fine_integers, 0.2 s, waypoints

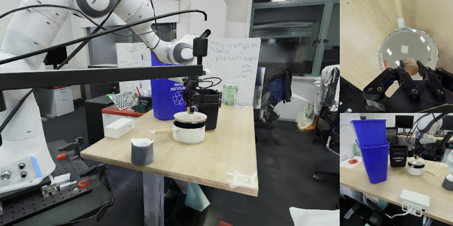R 682 -77 155, 0 0 -100, 25 97 0, 37. Camera -32 -777 434, 61 74 -29, 77 -64 1
68161,-7698,15540,-3964,-31121,43,3652

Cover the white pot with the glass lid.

67908,-7679,15472,-3949,-31126,71,4
